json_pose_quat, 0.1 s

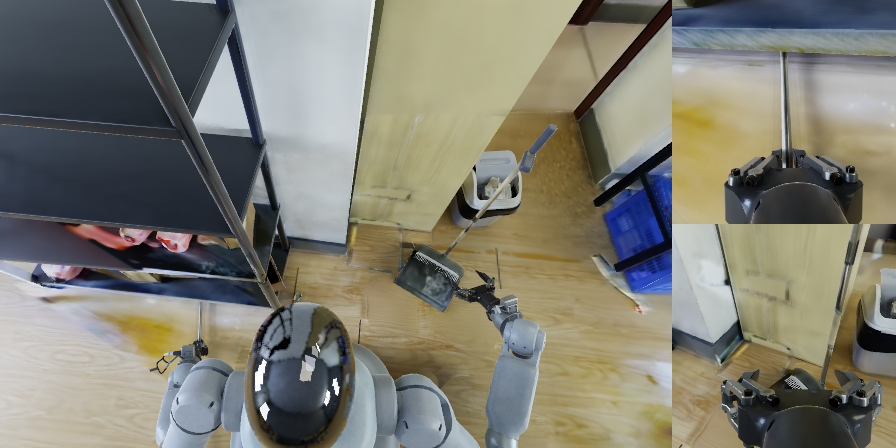R 419 -463 403, 76 30 -58, 37 -93 1, 97. L 188 508 24, 51 23 -83, 20 -97 -15, 13. Camera 6 -34 1565, 44 1 -90, 7 -100 2
{"right": {"position": [0.419, -0.463, 0.403], "rotation": [0.082, -0.872, -0.170, -0.451], "gripper": 0.097}, "left": {"position": [0.188, 0.508, 0.024], "rotation": [0.099, -0.953, -0.075, -0.278], "gripper": 0.013}}

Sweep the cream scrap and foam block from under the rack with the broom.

{"left": {"position": [0.131, 0.512, 0.023], "rotation": [0.100, -0.953, -0.079, -0.274], "gripper": 0.000}}
